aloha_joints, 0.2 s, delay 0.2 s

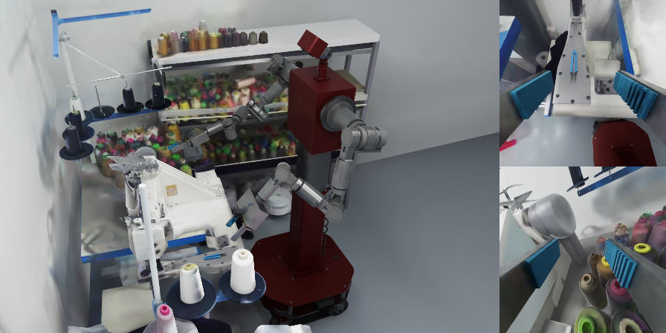R joints 127 -70 32 78 -35 -35 -78, 609 -261 321, 96 17 -21, 9 -94 -34, 54. L joints -101 -81 124 -120 7 89 -30, 507 311 260, 64 -5 -76, -9 -100 0, 74. Camera 891 1528 1433, -29 -77 -56, -94 35 0
[-1.764, -1.417, 2.161, -2.088, 0.120, 1.558, -0.527, 0.99, 2.212, -1.219, 0.551, 1.358, -0.613, -0.616, -1.368, 0.73]

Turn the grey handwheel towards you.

[-1.767, -1.412, 2.151, -2.083, 0.112, 1.556, -0.525, 1.00, 2.132, -1.155, 0.557, 1.506, -0.615, -0.681, -1.399, 1.00]
